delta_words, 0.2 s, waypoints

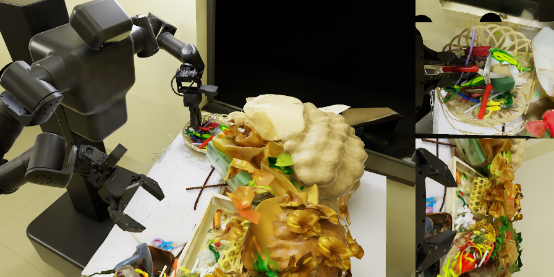R -138 723 546, 77 57 -28, -33 -1 -94, 108. L -50 870 1164, 10 99 -3, -34 0 -94, 15. Camera 919, 0 63 78, 100 0 0

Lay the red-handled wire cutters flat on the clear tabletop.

L right 0 tipaway 0 close 15
